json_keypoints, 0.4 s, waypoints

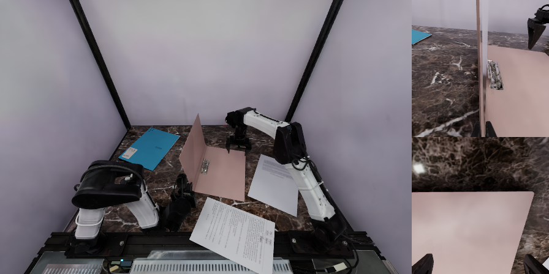R 422 -168 56, -3 0 -100, -21 -98 1, 85. L 214 78 62, 95 -23 -19, -21 -97 14, 4. Camera -165 3 675, 76 0 -65, 0 -100 -1
{"right": {"points": [425.6, -167.9, 175.6, 433.7, -116.8, 55.2, 411.0, -219.8, 56.1]}, "left": {"points": [99.4, 106.1, 85.2, 211.2, 66.3, 64.1, 216.3, 89.8, 60.6]}}

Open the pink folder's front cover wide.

{"right": {"points": [422.9, -163.4, 147.8, 433.7, -113.1, 27.4, 411.0, -215.5, 28.3]}, "left": {"points": [99.8, 106.0, 84.5, 210.3, 60.2, 64.4, 217.7, 94.9, 58.3]}}
